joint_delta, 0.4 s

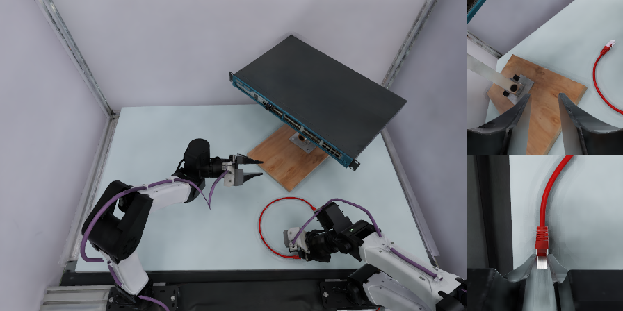R joints 29 56 20 -36 -30 -56, 112 -177 24, 0 57 -82, 100 0 0, 11. L joints -31 103 54 42 61 44, 325 -41 199, -3 -100 -6, -78 6 -62, 29. Camera -124 20 925, 56 2 -83, -2 -100 -3

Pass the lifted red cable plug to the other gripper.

R472483629491475490489 L490464498464515502501
